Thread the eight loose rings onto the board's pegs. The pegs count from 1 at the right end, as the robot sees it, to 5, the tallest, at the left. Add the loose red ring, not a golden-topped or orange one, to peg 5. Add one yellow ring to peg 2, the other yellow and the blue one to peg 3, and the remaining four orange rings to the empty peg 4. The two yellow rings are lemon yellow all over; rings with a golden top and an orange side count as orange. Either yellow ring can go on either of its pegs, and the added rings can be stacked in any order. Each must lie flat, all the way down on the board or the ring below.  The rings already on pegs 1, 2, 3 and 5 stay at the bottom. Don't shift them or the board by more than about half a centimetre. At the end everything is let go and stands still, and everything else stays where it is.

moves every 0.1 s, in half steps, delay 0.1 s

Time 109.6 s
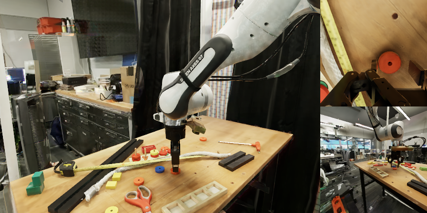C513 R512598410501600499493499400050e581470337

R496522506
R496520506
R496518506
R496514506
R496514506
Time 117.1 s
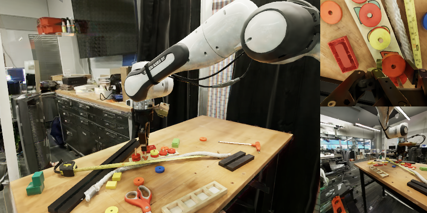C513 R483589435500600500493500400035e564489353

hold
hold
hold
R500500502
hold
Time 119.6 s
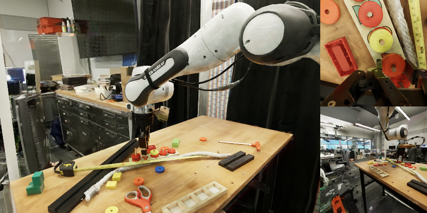C513 R482593435499600500493500400035e564490354

R500510502
R500510502
R500510502
R500510502
R500510502
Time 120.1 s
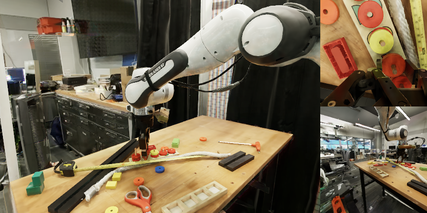C513 R482594435499600500493500400035e563490354

R500510502
R500508502
R500508502
R500506502
R500504502
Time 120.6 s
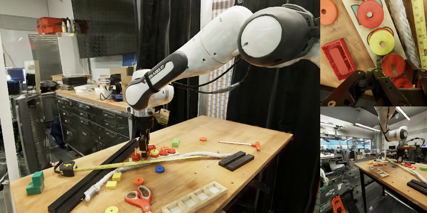C513 R482596435499600500493500400035e563491354

hold
hold
hold
R500502502500500500514
R500502502500500500515
R500500502500500500514
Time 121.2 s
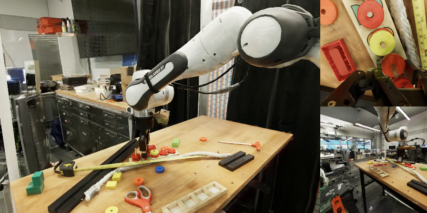C513 R482596435499600500493500400038e563491354

R500500500500500500510
R500480500
R500464500
R506438506500506500500
R511414511498514498500
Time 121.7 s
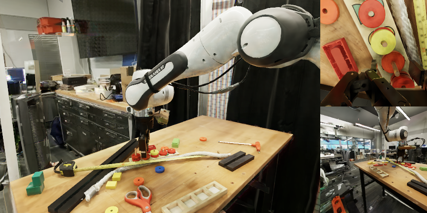C513 R482595436499600501493501400050e563491354

R529418519496528498500
R541428530496542498500
R550452537496552498500
R552470539496556498500
R550482537494556498500
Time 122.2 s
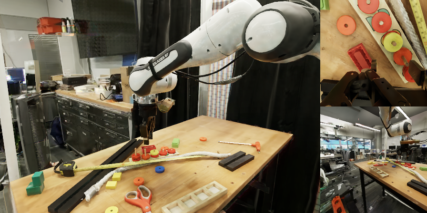C513 R487584443499600503474502404050e566489354

R546488536494558500500
R542492536494556502500
R538498536494554502500
R534504536494550502500
R530510536494546502500
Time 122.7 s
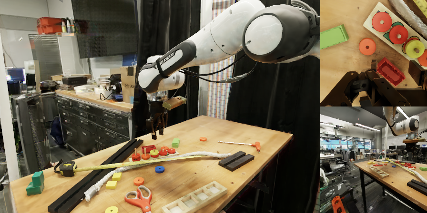C513 R497583451500600503444502417050e568489356

R526518533494538502500
R521522529494532502500
R513522523494524502500
R505522516496518502500
R497520510496514502500
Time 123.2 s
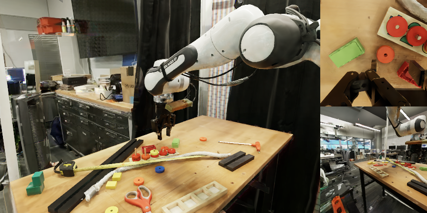C513 R504587457500600502429501429050e568491359

R494516506498510502500
R492514506498508502500
R492510506498508504500
R492510506498506504500
R492512506498506504500
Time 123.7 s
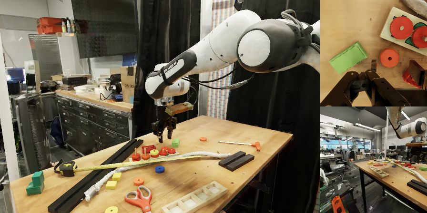C513 R504591458501600501427501432050e568493360

R492510504498506502500
R490506503
R490502503
R490498503
R490496501
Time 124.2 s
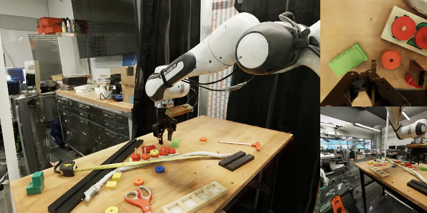C513 R504593458501600500427501432050e567494361

R490496501
R492496502
R494498500
R496500498
R498500496
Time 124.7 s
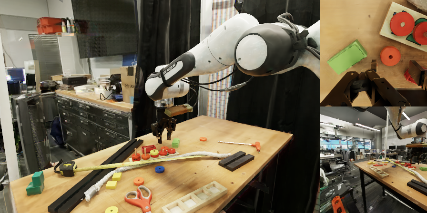C513 R503592459499600500425500434050e567495361

R502500496
R504498496
R504498496
R504498498
hold
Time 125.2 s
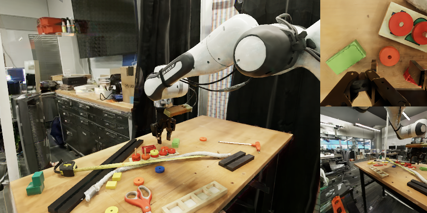C513 R503593459500600500425500434050e566495361

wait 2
R500514498
R500524498
R500530498
R500534500
R498532502
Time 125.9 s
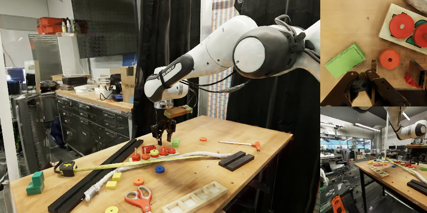C513 R504595458501600499425500434050e566496361

R498528504
R496522506
R496520506504498504500
R496520506504498504500
R496518504504498504500
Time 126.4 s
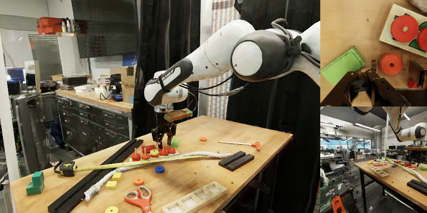C513 R504599458502600498425500434050e565497362

R496516504504498504500
R496514504504498504500
R498512502
R498510502
R498508502
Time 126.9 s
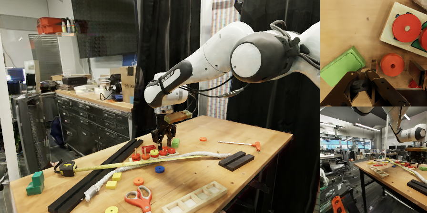C513 R504600458501600499425500434050e565498363

R498508502
R498508502
R498508502
R498506500
hold
hold
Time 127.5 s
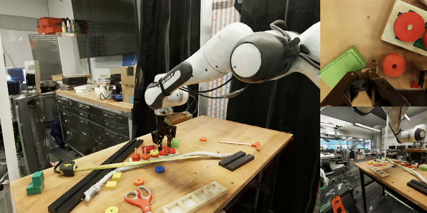C513 R503602459500600500425500434050e565498363

R498496496
R500496496
R500494496
R502494498
R502496498
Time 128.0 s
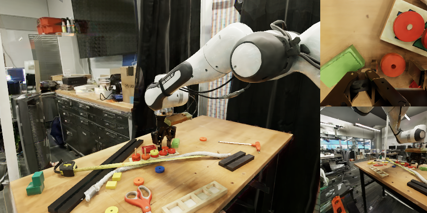C513 R503602459500600500426500433050e565498363

R502496498
hold
hold
R500502498500500500460
R500502500500500500460
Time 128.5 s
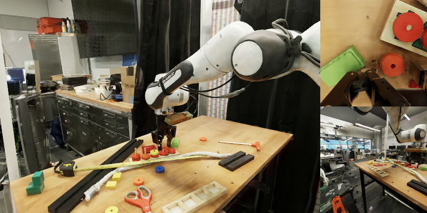C513 R503601459499600500426500433049e566497362

R500502500500500500460
R500502502500500500462
R500502502500500500465
R500502502500500500465
R500482502500500500465
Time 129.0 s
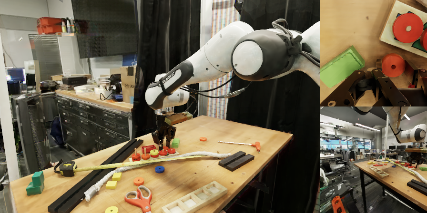C513 R503601458499600500426500433035e566497362

R500464502
R500428500
R500398498
R489392481498484498490
R478400467498468496490
R466428454498454496490
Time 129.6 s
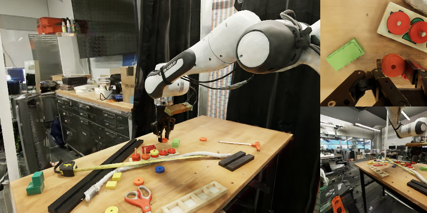C513 R502588458498600501428499431035e567493360

R461454448500448494490
R463476448500446492490
R465490446502444492490
R467496446502446492490
R471498446502448492490
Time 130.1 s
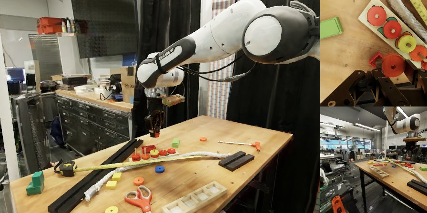C513 R492580448496600499454498411035e568489356

R472500451502452492490
R474502455502456492490
R478508459504462492490
R482510465504468494490
R489510475504476494490
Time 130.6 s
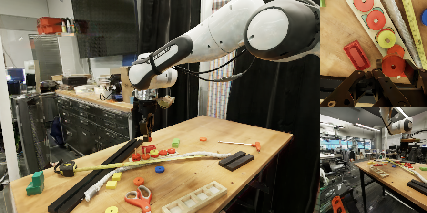C513 R485581439497600498481498402035e566488354

R495512486504484494490
R498516496506490494490
R500518500506492496490
R500518500506494496490
R500516502506494496490
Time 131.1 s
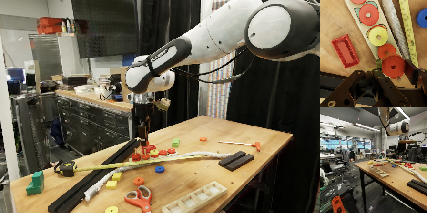C513 R482583435498600497490497400035e566488353

R502516504506496496490
R502518506506498496490
R502518508506498496490
R502514508504500494490
R501508510504500494490
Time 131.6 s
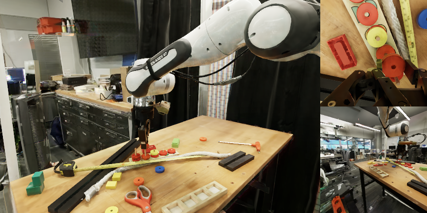C513 R482586434497600498492497400035e566488353

R499506512506500496490
R499506512506500496490
R499506512506500496490
R499506510
R500506508
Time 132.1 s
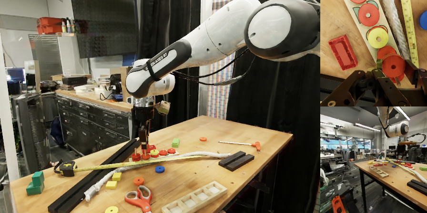C513 R483586434498600499493499400035e566488353

R500504506
R500502506
R500500504
hold
hold
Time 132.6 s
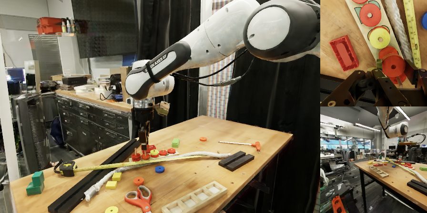C513 R483587435499600500492500400035e565488353

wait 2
R498504502
R498508500
R500508500
R500508500
R500506500
R500504500
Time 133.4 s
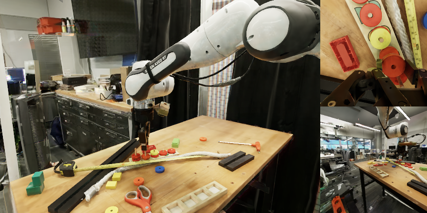C513 R483588435499600500492500400035e565488353

R500504500
R500504500
R500504500
hold
R500504500
hold
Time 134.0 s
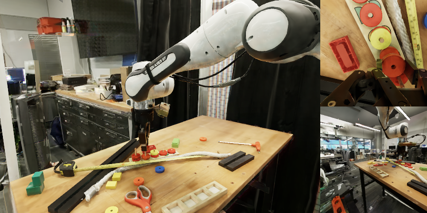C513 R483588435499600500492500400035e565489353

hold
hold
R500502498
hold
hold
R500502498
R500504498
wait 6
R502502500
R502504500
R502506500
R502508500
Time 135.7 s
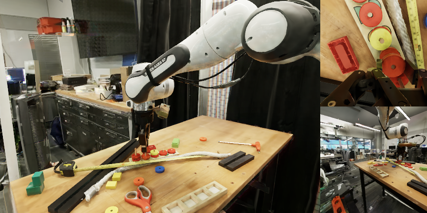C513 R482590435499600500492500400035e565489353

R500508500
R500510502
R500510502
R500510502
R500510502
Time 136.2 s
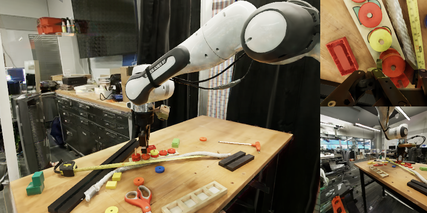C513 R483591435499600500492500400035e564489354

R500510502
R500510502
R500510502
R500510502
R500508502
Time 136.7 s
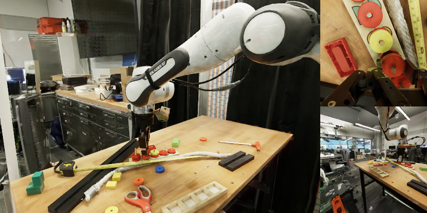C513 R482593435499600500492500400035e564490354

R500508502
R500506502
R500504502
hold
hold
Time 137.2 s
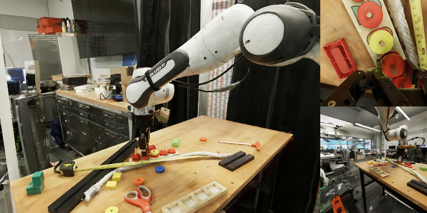C513 R482594435499600500492500400035e564490354

hold
R502502502500500500515
R502502502500500500515
R502500502500500500515
R502500502500500500509
R502482502
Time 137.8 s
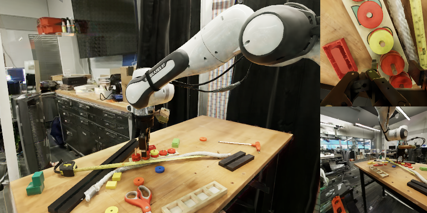C513 R482594435499600500492500400049e564490354

R502464502
R519440513
R537420524
R562422533
R580434540
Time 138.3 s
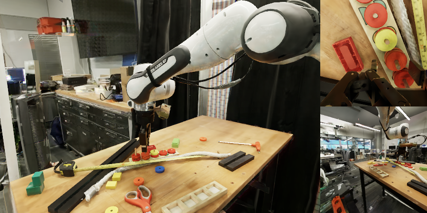C513 R484589438498600502491502400049e565489354

R588448542494496498500
R567468525494496498500
R565476521494496498500
R565478521494496498500
R575476528494496498500
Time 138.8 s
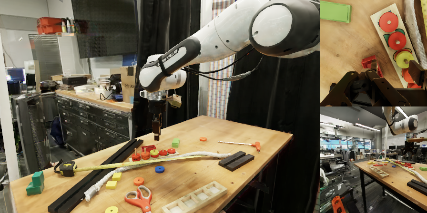C513 R497582447499600503491502400049e571486355

R561478519494496500500
R565478521494496500500
R567480523494496500500
R575480528494496502500
R559482519492496502500
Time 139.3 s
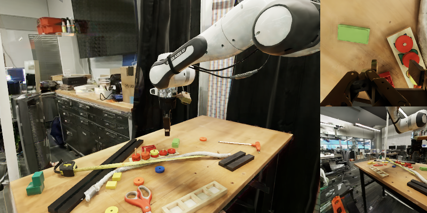C513 R509580455500600503491503400049e574485357

R561482521492498502500
R563484523492498502500
R569484529494496504500
R551484521494496504500
R553486525492498504500
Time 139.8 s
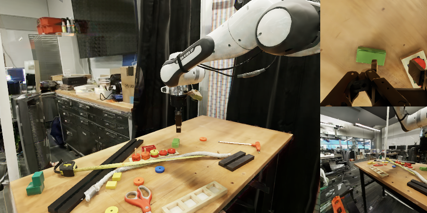C513 R522580463501600503491503400049e578485359

R555488529492498504500
R562492535492498504500
R545494528494496506500
R548500532494496506500
R550504537494496506500
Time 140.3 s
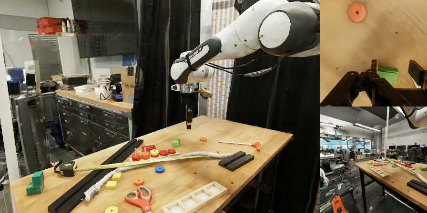C513 R535579470502600503491503400049e582486362

R548504536494498506500
R556510543494498506500
R554512543492498506500
R540510534492496506500
R533512530494496506500
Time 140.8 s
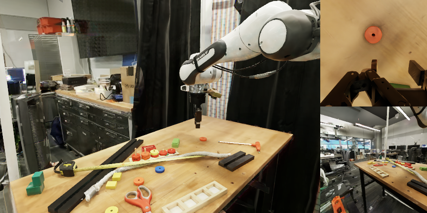C513 R547581478502600503491503400049e585488365

R525510525494496506500
R519510521494496506500
R511506515494498506500
R507508510494498506500
R504508506494498506500
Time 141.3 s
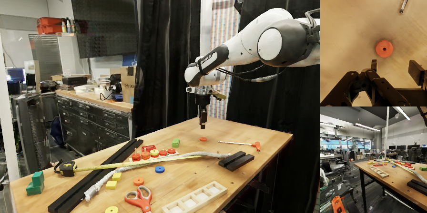C513 R553584482502600502491503400049e587492369

R502510504494498506500
R502510506494496506500
R500508504494496506500
R496508504496498506500
R494510502496498506500
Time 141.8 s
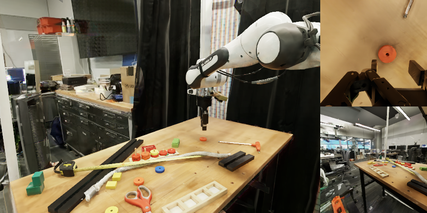C513 R555587483502600502491502400049e587493370

R492508502496498506500
R492504502496498506500
R490500503498498506500
R490498503498498506500
R490496503498498506500
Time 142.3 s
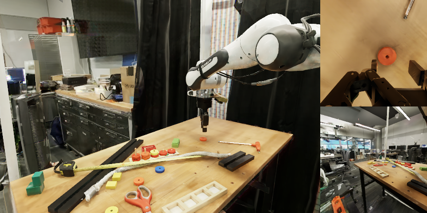C513 R555588483502600501491501400049e587494371

R490496503498498506500
R494496504498498506500
R496498502
hold
R502500496
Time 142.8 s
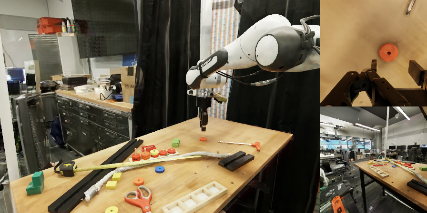C513 R554588484499600501492501400049e587495371

R500500496
hold
hold
hold
R500518498
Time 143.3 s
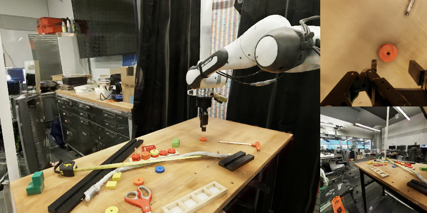C513 R554588484499600500492500400049e587495372

R500534498
R500548498
R500552500
R500548504
R500534504
R500526504
